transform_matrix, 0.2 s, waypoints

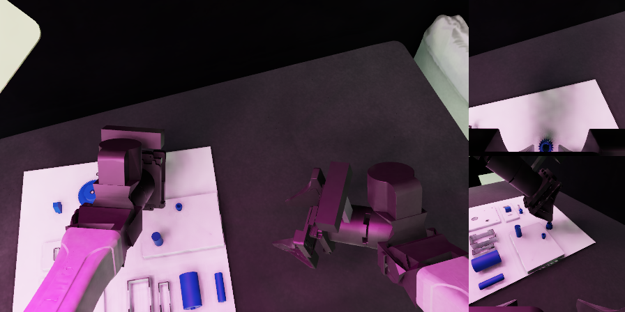R 335 -159 108, 56 72 -42, 79 -61 0, 73. L 496 44 55, 66 -28 -69, -39 -92 0, 30. Camera 158 -2 769, 44 -15 -89, -32 -95 1
right matrix: 0.250 0.792 0.557 0.335 0.332 -0.610 0.719 -0.159 0.910 0.004 -0.415 0.108; gripper: 0.073
left matrix: 0.640 -0.388 0.663 0.496 -0.268 -0.922 -0.280 0.044 0.720 0.002 -0.694 0.055; gripper: 0.030

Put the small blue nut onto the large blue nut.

right matrix: 0.253 0.789 0.560 0.334 0.330 -0.615 0.717 -0.158 0.910 0.003 -0.415 0.108; gripper: 0.074
left matrix: 0.646 -0.384 0.659 0.498 -0.273 -0.923 -0.271 0.044 0.713 -0.005 -0.702 0.031
